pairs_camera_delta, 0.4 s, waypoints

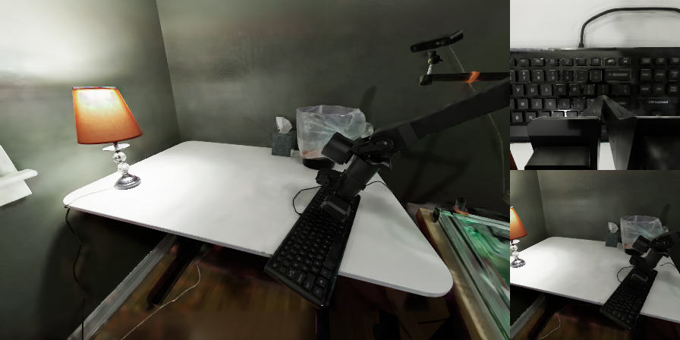R 223 122 531, -25 77 59, 59 -36 72, 0. Camera 385, 0 -90 -44

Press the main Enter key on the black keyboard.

position x=+9 y=+9 z=+17 rotation rx=+0.4 ry=-0.2 rz=-0.2
